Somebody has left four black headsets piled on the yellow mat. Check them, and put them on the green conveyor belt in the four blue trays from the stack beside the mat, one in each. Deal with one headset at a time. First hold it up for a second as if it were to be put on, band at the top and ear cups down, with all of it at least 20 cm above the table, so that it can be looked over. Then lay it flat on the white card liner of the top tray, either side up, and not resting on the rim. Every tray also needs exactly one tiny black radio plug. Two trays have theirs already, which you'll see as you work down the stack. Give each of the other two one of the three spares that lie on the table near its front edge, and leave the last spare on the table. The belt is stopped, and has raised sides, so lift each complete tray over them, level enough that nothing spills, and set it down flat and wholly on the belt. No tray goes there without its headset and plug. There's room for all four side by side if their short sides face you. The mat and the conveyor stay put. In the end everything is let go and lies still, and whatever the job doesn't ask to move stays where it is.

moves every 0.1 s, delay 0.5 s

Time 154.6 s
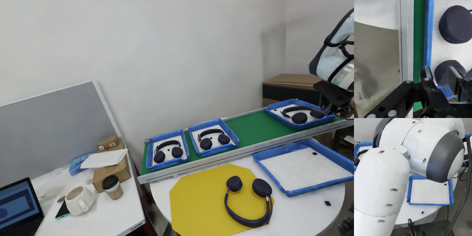C523 R659613427497588547490453588028e612487322

hold
R498502500e499501501
R493502501499501501500e497500501
R484503502e494499502
R472504503497502502500e489497504
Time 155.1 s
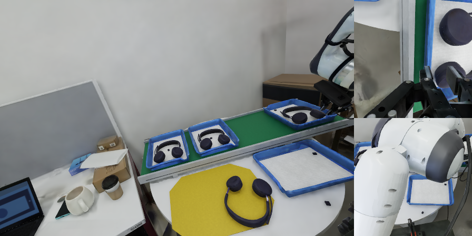C523 R658612427495588547489453588028e612486321

R460505503496504503500e484495504
R449505502495505504500e479493505
R440506500494506504500e475491505
R434506497493507504500e471489504
R430507493492508503500e468488503
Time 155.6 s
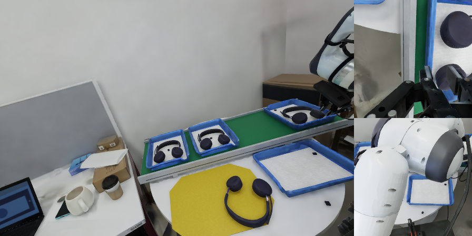C523 R656613426494589546488454588028e611486321

R426507489491509503500e465487502
R423507484491509502500e463486501
R420506480491510501500e461485499
R418506475491511500500e459484496
R416505470491511500500e458483494
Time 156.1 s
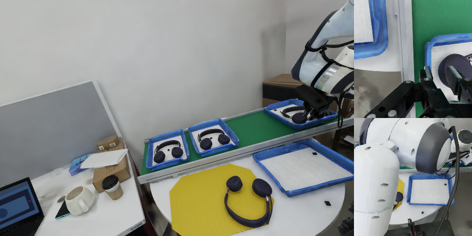C523 R635616427489591540495459591028e603483323

R416505465491511499500e458483491
R417504460492511499500e458482489
R419503455492512498500e459482486
R422502450493512498500e459482483
R425501447493512497500e461482481
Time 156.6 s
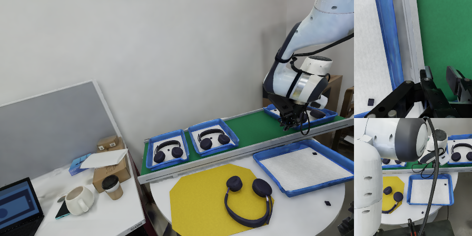C523 R602619420486595529505471596028e590479323

R430500443494512497500e462482479
R434499441495512496500e464483477
R439499439496512496500e467483475
R444498438497512496500e469484474
R449497438498511497500e472485473
